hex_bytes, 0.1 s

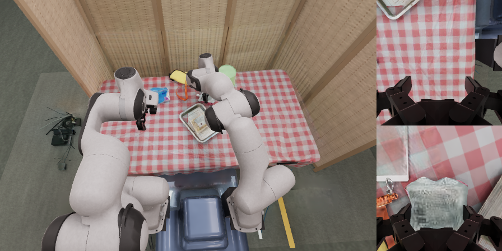R 127 1112 797, 12 98 -17, -35 -12 -93, 77. L -214 822 460, -1 100 0, 0 0 -100, 85. Camera 1132, -1 89 46, 100 1 0

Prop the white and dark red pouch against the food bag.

8098087D0800800800914800800800800800800005
